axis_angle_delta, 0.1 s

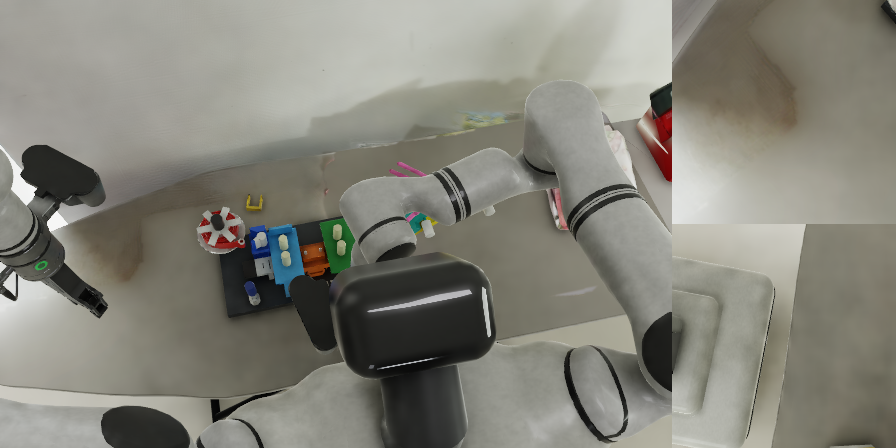R 206 -16 15, 0 0 -100, 97 23 0, 29. L 278 363 133, 0 0 -100, -64 -77 0, 33. Camera -61 85 870, 47 -9 -88, -20 -98 0

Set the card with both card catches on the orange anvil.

right position: 0.1 -0.1 1.2; rotation: -0.46 -0.55 0.70 0.1; gripper: 0.0
left position: 0.0 0.0 0.0; rotation: -0.47 -0.22 -0.86 0.1; gripper: 3.4
